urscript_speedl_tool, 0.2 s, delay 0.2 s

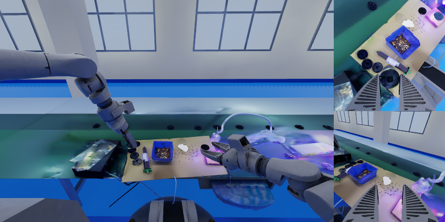R 199 459 491, -44 42 79, 83 -15 54, 66. L -181 450 521, 25 96 15, 72 -8 -69, 51. Base. Camera 602, 0 46 89, 100 0 0

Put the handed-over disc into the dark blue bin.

speedl(in_tool([0.140, -0.192, 0.155, 0.41, 0.23, -0.43]), a=5) # right
rq_move(102) # right
speedl(in_tool([0.159, 0.130, 0.058, -0.04, 0.18, -0.13]), a=5) # left
rq_move(191) # left
set_base([0.000, 0.000, 0.00])
